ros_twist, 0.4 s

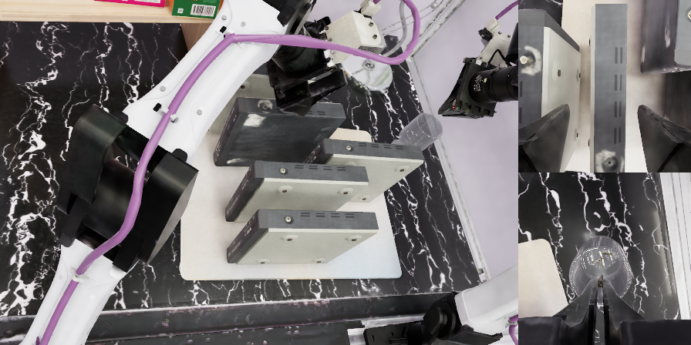R 418 -431 159, 54 -16 -82, -28 -96 0, 5. L 381 -74 221, 3 -74 -67, -100 -1 -4, 58. Camera 5 202 697, 42 -33 -85, -14 -94 29

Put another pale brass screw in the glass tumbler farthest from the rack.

right_twist: {linear: {x: -0.003, y: 0.000, z: -0.105}, angular: {x: 0.00, y: 0.00, z: 0.00}}
right_gripper: {position: 0.000}
left_twist: {linear: {x: 0.005, y: 0.006, z: -0.082}, angular: {x: 0.23, y: -0.02, z: 0.02}}
left_gripper: {position: 0.058}
